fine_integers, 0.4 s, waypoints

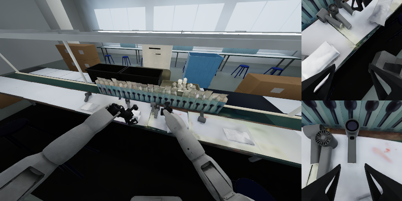R 736 -95 79, 65 -11 -75, -16 -99 1, 62. L 596 197 154, 29 -50 -82, -87 -50 0, 89. Base. Camera 155 61 724, 77 0 -64, 1 -100 1
73644,-9484,7912,28702,-2322,10864,6249,59642,19655,15389,23704,-13739,7495,8882,0,0,0

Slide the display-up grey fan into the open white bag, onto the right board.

73837,-9667,6879,28647,-2593,10813,6425,59627,19649,15377,23698,-13738,7494,8882,0,0,0
